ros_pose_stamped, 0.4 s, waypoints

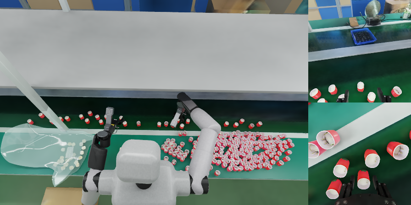R 535 -222 25, 0 0 -100, 47 88 0, 43. L 471 226 151, 83 -10 -55, -14 -99 -2, 70. Camera -153 -34 1297, 55 0 -83, 2 -100 1
right_pose: {position: {x: 0.5348, y: -0.2219, z: 0.0247}, orientation: {x: -0.244, y: -0.970, z: -0.001, w: 0.001}}
right_gripper: {position: 0.0432}
left_pose: {position: {x: 0.4713, y: 0.2264, z: 0.1514}, orientation: {x: 0.878, y: -0.065, z: 0.474, w: 0.024}}
left_gripper: {position: 0.0704}

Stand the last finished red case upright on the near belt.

right_pose: {position: {x: 0.5244, y: -0.2196, z: 0.0590}, orientation: {x: -0.245, y: -0.970, z: 0.000, w: 0.001}}
right_gripper: {position: 0.0444}
